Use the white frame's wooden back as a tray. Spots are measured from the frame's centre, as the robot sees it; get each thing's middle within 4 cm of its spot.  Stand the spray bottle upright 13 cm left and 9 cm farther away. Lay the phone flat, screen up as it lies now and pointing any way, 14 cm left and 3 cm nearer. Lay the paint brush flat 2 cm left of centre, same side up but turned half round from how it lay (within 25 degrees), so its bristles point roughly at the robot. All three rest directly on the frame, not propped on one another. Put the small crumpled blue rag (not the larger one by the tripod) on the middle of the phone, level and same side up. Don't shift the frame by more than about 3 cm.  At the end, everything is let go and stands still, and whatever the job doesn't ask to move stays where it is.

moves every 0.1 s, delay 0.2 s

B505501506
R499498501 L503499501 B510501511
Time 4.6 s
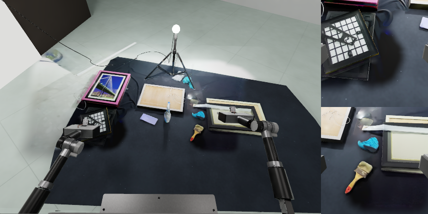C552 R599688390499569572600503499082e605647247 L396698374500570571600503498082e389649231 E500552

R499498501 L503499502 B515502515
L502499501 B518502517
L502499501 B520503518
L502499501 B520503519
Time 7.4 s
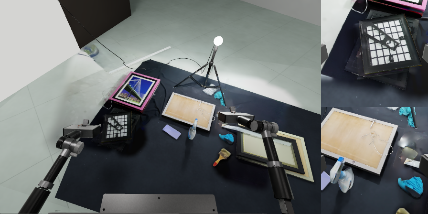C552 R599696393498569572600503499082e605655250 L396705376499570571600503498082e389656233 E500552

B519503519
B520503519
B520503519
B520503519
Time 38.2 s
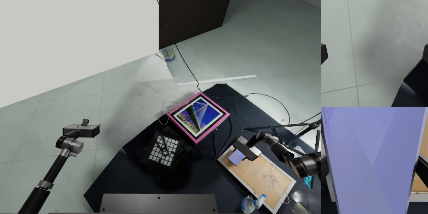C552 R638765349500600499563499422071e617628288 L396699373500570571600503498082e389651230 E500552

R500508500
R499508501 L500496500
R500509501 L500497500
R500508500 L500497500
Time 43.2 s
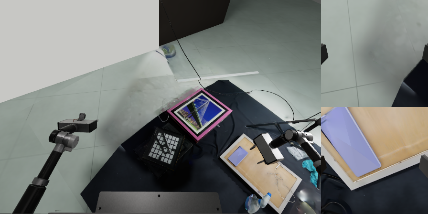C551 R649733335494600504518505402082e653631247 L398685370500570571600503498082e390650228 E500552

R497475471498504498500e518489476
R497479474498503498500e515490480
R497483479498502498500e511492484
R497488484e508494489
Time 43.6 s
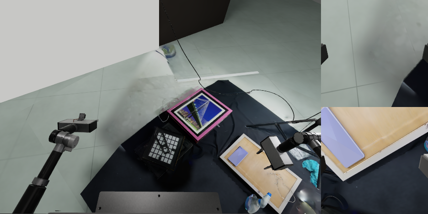C551 R648719322498600501509501400082e662626235 L398685370500570571600503498082e390650228 E500552

R497493490e505496493
R498498494e502499497
R499500498
R499501499
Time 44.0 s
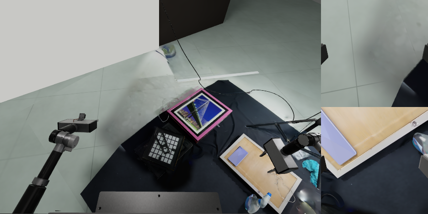C551 R647715316500600500508500400082e665624230 L398685370500570571600503498082e390650228 E500552

R498501498
R498501498
R498500499
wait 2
R502507497500503500500e498502496
R511523489501510503500e494506485
R523543473501519507500e488510470
R538560450500527508500e484511458
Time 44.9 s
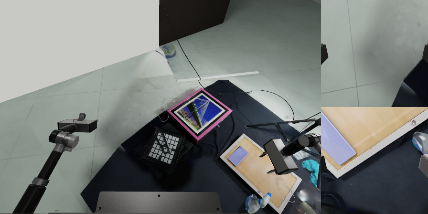C551 R648717316498600501504501400082e664624228 L398685369500570571600503498082e390650228 E500552

R554571423499533506500e481509447
R565573395497537502500e480504442
R568565375495537498500e481499443
R563550369494533495500e483494449
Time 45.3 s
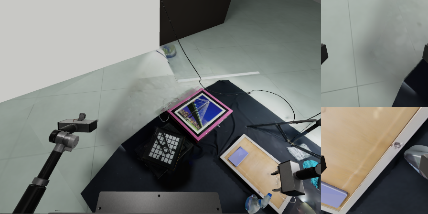C551 R667742292491599506462502407082e657628210 L398685370500570571600503498082e390650228 E500552

R550533382494525495500e487492459
R530518419496516496500e492494474
R510506467498506498500e497497489
R500501494
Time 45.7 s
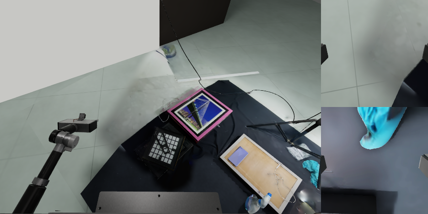C551 R692761241499600500426499433082e651626191 L398685370500570571600503498082e390650229 E500552

hold
hold
hold
hold
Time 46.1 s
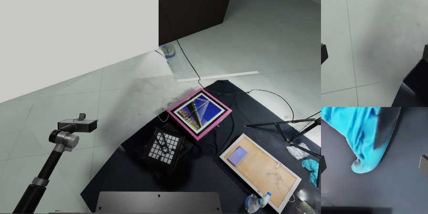C551 R693762237500600499424499434082e651626189 L398685369500570571600503498082e390650228 E500552

R500505501500502500492
R500510502500503500492
R499510502500503500500
R499509503
R499509502500502500500
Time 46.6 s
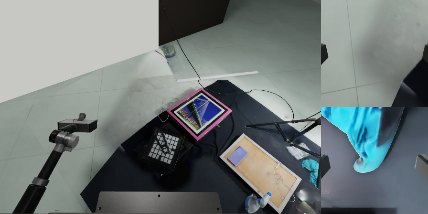C551 R693764239500600500423500437075e650627191 L398685369500570571600503498082e390650228 E500552

R499507502
R499507502501502501500
R499506502
R499504501
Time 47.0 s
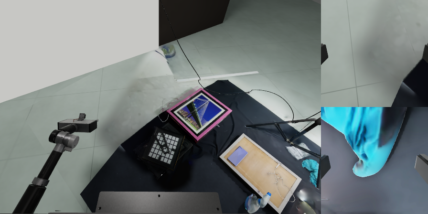C551 R693767240499600500421500439075e649629194 L398685369500570571600503498082e390650228 E500552

R500504500
R500504500
R500504500
R500504500
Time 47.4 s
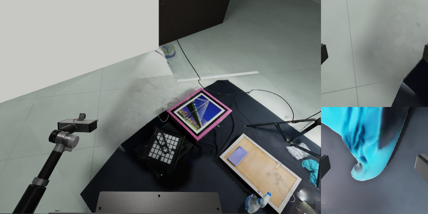C551 R693769240499600501421500439075e648630196 L398685369500570571600503498082e390650228 E500552

R499504501
R499504501
R500503500
R500503500
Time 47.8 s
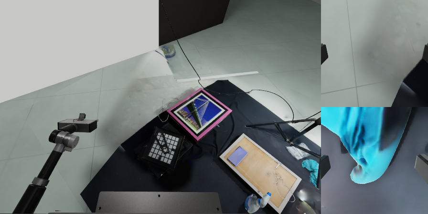C551 R693771240499600501420500439075e648631197 L398685369500570571600503498082e390650228 E500552

R500504500
R500504500
R500503500
R499504500
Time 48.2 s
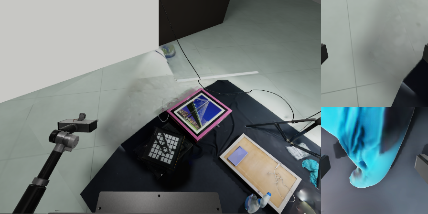C551 R693772240499600501420500439075e647632199 L398685369500570571600503498082e390650228 E500552

R499504501
R500503501
R500502500
R500501500500500500460
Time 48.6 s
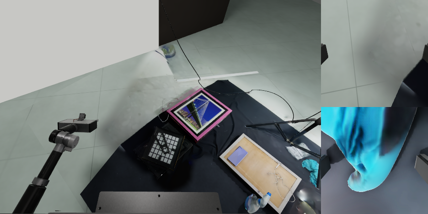C551 R693774240499600501420500439075e647632200 L398685369500570571600503498082e390650228 E500552

R500501500500500500460
R500501500500500500468
R500500500500500500479
R500500500500500500482
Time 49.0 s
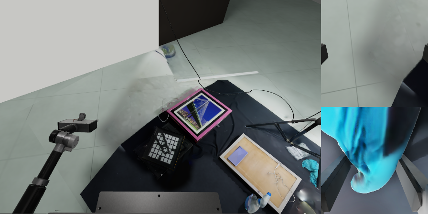C551 R693774240499600501420500440038e647633201 L398685369500570571600503498082e390650228 E500552

R500500500500500500484
R499500500500500500484
R500501500500500500484
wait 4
R500485500499500499490
R499470500
R501458509499491500490
